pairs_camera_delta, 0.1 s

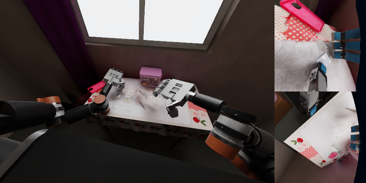R 193 84 534, 46 62 64, 6 69 -72, 141, tips -102 -34 150, -164 -200 127, -134 -218 126, -104 -236 124. L -159 -59 804, -26 52 81, -28 -85 45, 37, tips -100 67 135, -100 116 136, -72 130 133, -43 140 126. Base. Head 12 46. Camera 553, 0 -70 -72

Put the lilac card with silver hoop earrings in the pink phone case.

R: position x=+0 y=+0 z=+0 rotation rx=+0.0 ry=+0.1 rz=+0.1 grip=+1 thumb thumb_x=+1 thumb_y=+0 thumb_z=+0 middle middle_x=+0 middle_y=+0 middle_z=+0 ring ring_x=+0 ring_y=+0 ring_z=+0 | L: position x=+0 y=+1 z=-1 rotation rx=+0.0 ry=+0.1 rz=-0.1 grip=+4 index index_x=+0 index_y=-1 index_z=+0 middle middle_x=+0 middle_y=+0 middle_z=+0 ring ring_x=+0 ring_y=-1 ring_z=+0
